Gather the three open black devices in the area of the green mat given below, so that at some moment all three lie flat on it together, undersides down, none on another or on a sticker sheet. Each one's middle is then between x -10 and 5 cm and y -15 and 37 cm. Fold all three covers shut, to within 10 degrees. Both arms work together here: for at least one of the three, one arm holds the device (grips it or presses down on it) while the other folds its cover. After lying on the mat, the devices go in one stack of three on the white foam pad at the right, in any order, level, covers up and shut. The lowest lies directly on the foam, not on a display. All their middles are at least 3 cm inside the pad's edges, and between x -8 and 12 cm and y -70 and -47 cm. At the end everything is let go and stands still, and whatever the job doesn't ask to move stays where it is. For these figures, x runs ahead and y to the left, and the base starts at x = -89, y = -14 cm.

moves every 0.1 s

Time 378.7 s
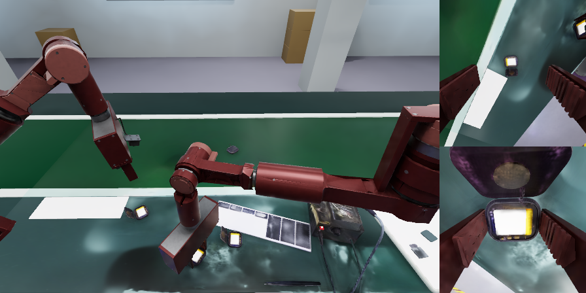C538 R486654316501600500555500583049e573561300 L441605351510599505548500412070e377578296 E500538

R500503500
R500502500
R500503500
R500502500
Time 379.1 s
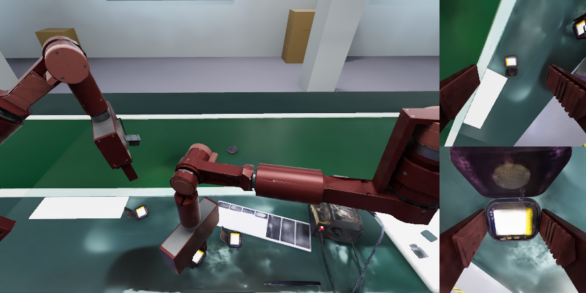C538 R486655315501600500555500583049e573562300 L441605351510599505548500412070e377578296 E500538

R500502499e502509500
R500503499e502511500
R500503499
R500500500
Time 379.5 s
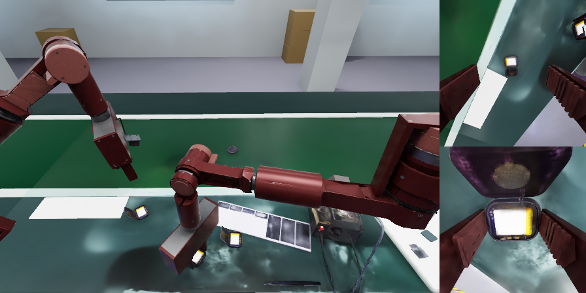C538 R486656316501600500555500583049e573565300 L441605351510599505548500412070e377578296 E500538

R500500500
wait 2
R500500500500500500521
R500499500500500500521
R500488500500500500514
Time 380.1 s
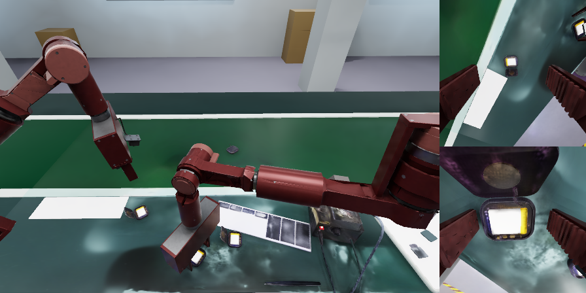C538 R486655316501600500556500583069e574564300 L441605351510599505548500412070e377578296 E500538

R499478498
R506469503500497500500
R512465507500494500500
R521469512500491500500e523489505
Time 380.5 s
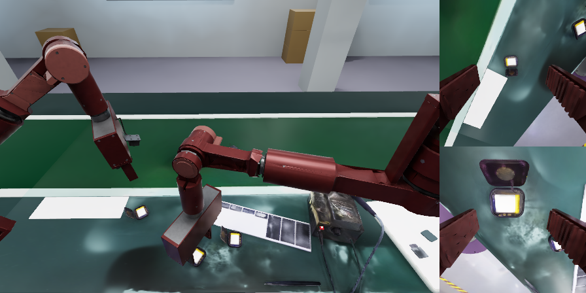C538 R489643317501600499549500587069e578558301 L441605351510599505548500412070e377578296 E500538

R528475514500488500500e528492505
R524483512500490500500
R516488508500494500500
R507495504
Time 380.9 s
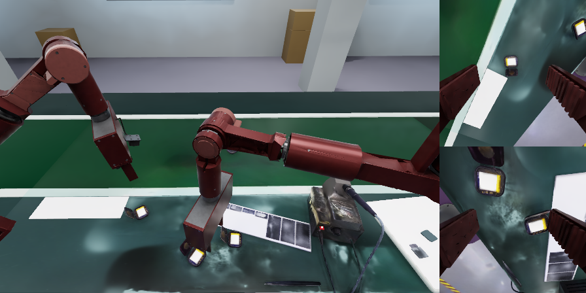C538 R498636321501600499538500592069e585555302 L441605351510599505548500412070e377578296 E500538

R502499501
hold
hold
R504502503500497500500e505498501
R515507509501492500500e514495501
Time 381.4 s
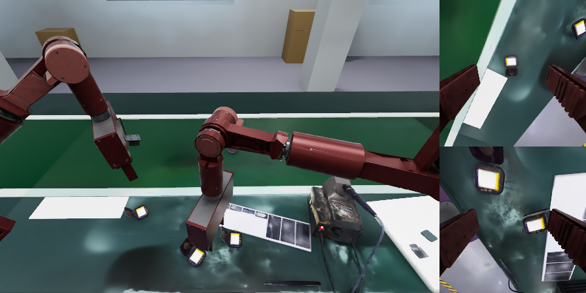C538 R499637322501600500534500594069e587554302 L441605351510599505548500412070e377578296 E500538

R527512515501488500500e524491502
R535514517500486500500e528489501
R534512516500487500500e527489500
R523508511500492500500e518492500
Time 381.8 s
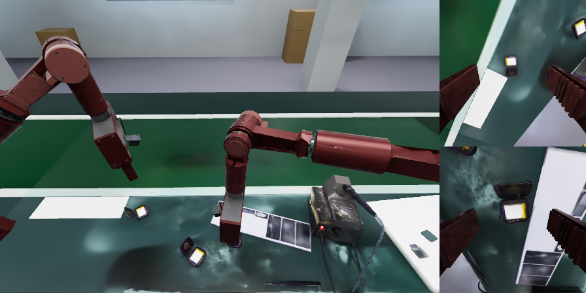C538 R512642328501600500516500599069e597551303 L441605351510599505548500412070e377578296 E500538

R510503504500497500500e507497500
R502500501
hold
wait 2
L501503501e499498500
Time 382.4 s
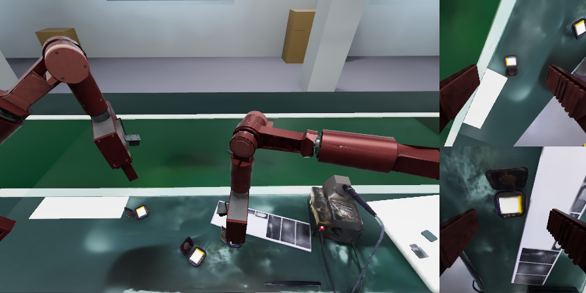C538 R514642329501600500515500599069e599550303 L441605351510599505548500412070e377578296 E500538

L503511502501500502500e495494499
L505523503501500504500e491489498
L504535504500500504500e488485498
L499545503499499504500e485483496
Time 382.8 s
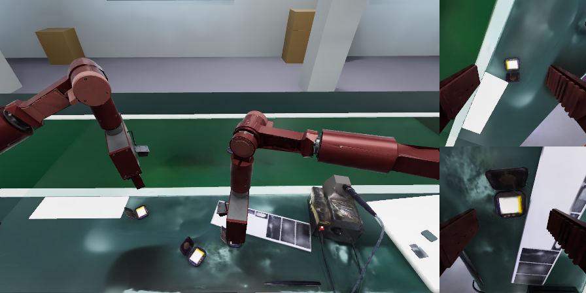C538 R514642329501600500515500599069e599550303 L443617353505600505548503412070e374573295 E500538

L494552501498498504500e484482495
L488553498497497503500e485484495
L484549496496496502500e486487495
L484540495497496502500e489490496
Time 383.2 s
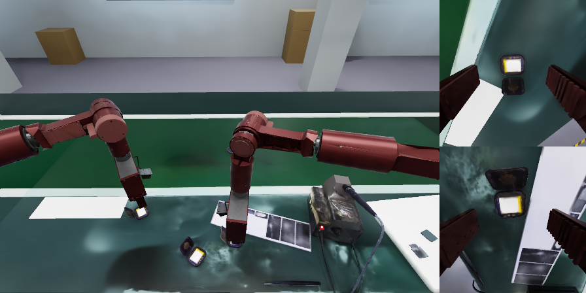C538 R514642329501600500515500599069e599550303 L438638352500600501551501414070e368567294 E500538

L489524497498497501500e493494497
L495509499e497497499
L499502500
hold
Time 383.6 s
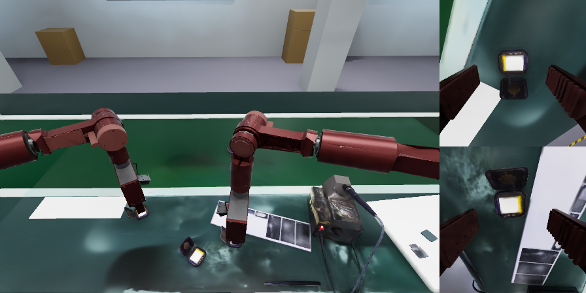C538 R514642329501600500515500599069e599550303 L436642351500600500553500415070e367566293 E500538

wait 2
L500513500e500502500
L500537500500499500500e502506500
L499542499e502507501
L499522498e501504500
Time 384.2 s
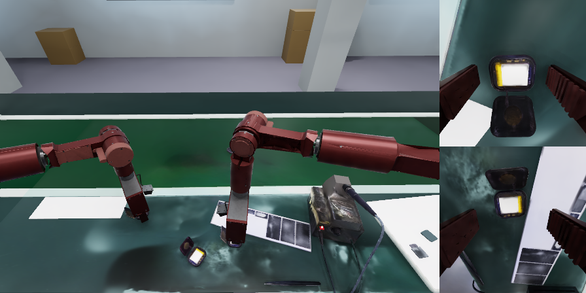C538 R514642329501600500515500599069e599550303 L436654351500600499553500415070e367567293 E500538

L500505500
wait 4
L500502500
L500503500
L500503500
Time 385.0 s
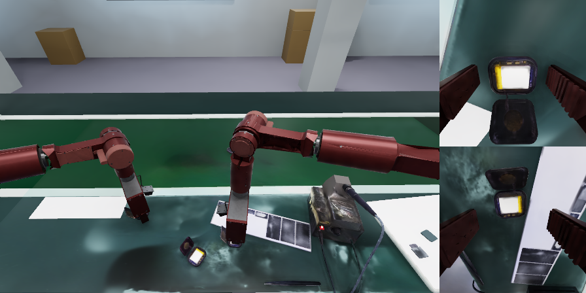C538 R514642329501600500515500599069e599550303 L437655351500600500553500415070e367568293 E500538

L500503499
L500502499
L500502500
L500503500
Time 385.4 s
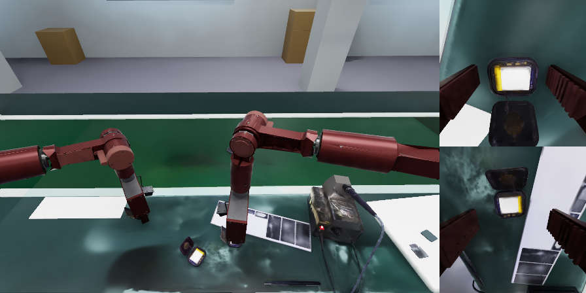C538 R514642329501600500515500599069e599550303 L437656351500600500553500415070e367568293 E500538

L500503500
L500500500
hold
hold
hold
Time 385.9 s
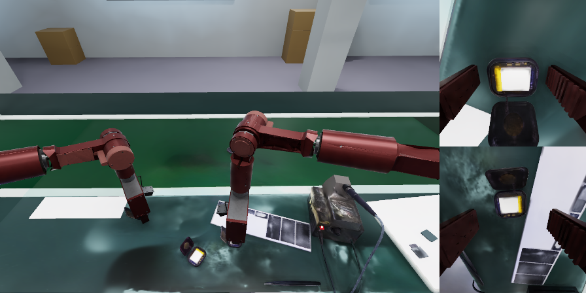C538 R514642329501600500515500599069e599550303 L437656351500600500554500416070e367568293 E500538

L500500500500500500460
L500500500500500500460
L500500500500500500460
L500500500500500500460
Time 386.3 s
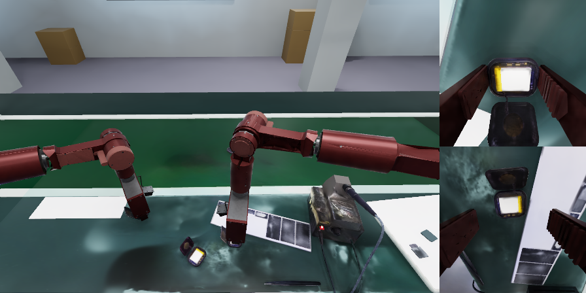C538 R514642329501600500515500599069e599550303 L436656351500600500554500416049e367568293 E500538

L500500500500500500460
L500500500500500500460
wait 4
L502491496500502500490
L504482493500504500490
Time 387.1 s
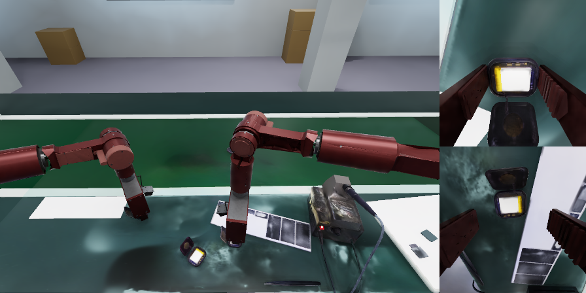C538 R514642329501600500515500599069e599550303 L437654350500600500552500415049e367567293 E500538

L509479487500510500490
L514479480500515500490
L515480476500516500490
L515481476500516500490
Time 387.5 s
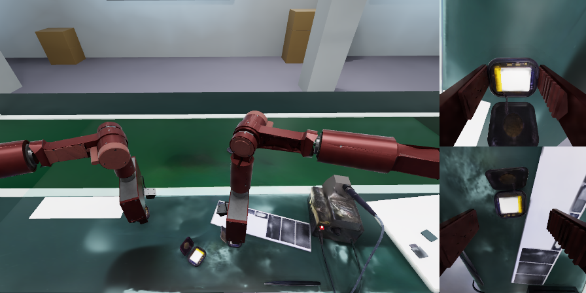C538 R514642329501600500515500599069e599550303 L443645342500600500533500406049e366563293 E500538

L516481477500516500490
L516480477500516500490
L515481477500515500490
L515482477500515500490
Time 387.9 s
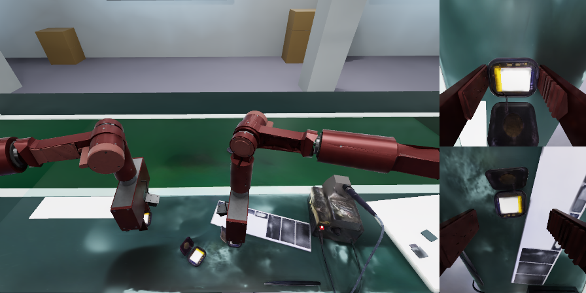C538 R514642329501600500515500599069e599550303 L449637332500600500511500401049e367560294 E500538

L511486483500511500490
L508490489500507500490
L504496495500504500490
L501499498
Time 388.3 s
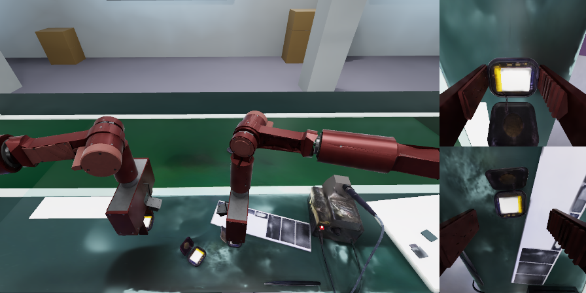C538 R514642329501600500515500599069e599550303 L452633328500600500502500400049e368558294 E500538

hold
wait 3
L502507498500505500490e500503500
L508523490500516500490e504511502
L514539480500528501490e507520503
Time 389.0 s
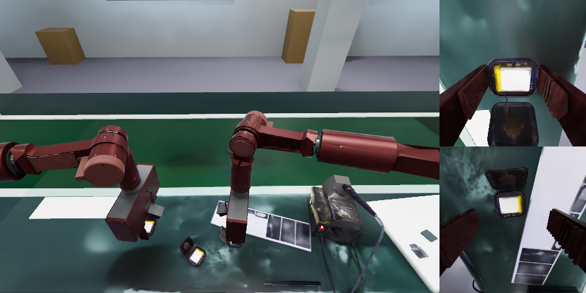C538 R514642329501600500515500599069e599550303 L454639325500600500484500401049e369561294 E500538

L518546473500534500490e510524503
L518542472500532499490e509523502
L512528480499521500490e506516501
L505512491499508500490e504507501
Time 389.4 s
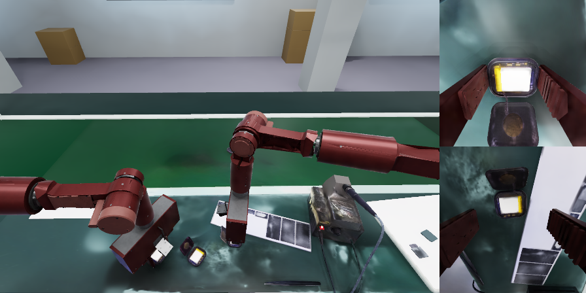C538 R514642329501600500515500599069e599550303 L460654315500600500448500414049e372569295 E500538

L501503497
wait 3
L500501500
L500502500
L500503500
L500503500
